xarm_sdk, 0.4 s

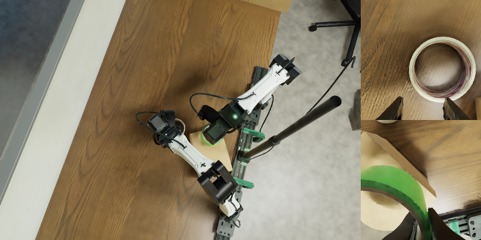R 156 -65 173, 16 -8 -98, -24 -97 4, 10. L 342 -7 81, 10 -31 -94, -94 -35 2, 38. Camera 231 225 1322, 6 -23 -97, -96 -27 0
right.set_servo_cartesian([155.9, -65.2, 172.8, 177.7, -9.9, -13.7])
right.set_gripper_position(91)
left.set_servo_cartesian([342.3, -7.2, 80.7, 178.9, -19.1, -69.4])
left.set_gripper_position(356)

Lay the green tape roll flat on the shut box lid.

right.set_servo_cartesian([141.0, -27.1, 177.3, 180.0, -11.3, -17.4])
right.set_gripper_position(0)
left.set_servo_cartesian([360.8, -19.0, 85.2, 180.3, -21.0, -71.7])
left.set_gripper_position(408)
